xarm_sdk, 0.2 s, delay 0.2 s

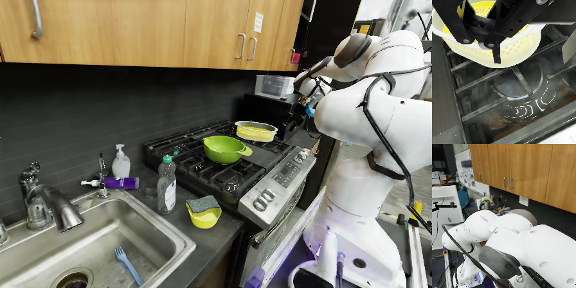R 402 -650 331, 33 13 -94, -33 -91 -24, 72. Camera 12 539 687, 55 -74 -39, -77 -63 11
arm.set_servo_cartesian([401.7, -649.7, 330.7, -165.7, -15.0, -23.4])
arm.set_gripper_position(688)

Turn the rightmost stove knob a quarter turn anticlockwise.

arm.set_servo_cartesian([364.2, -669.3, 313.5, -162.7, -10.4, -45.3])
arm.set_gripper_position(691)
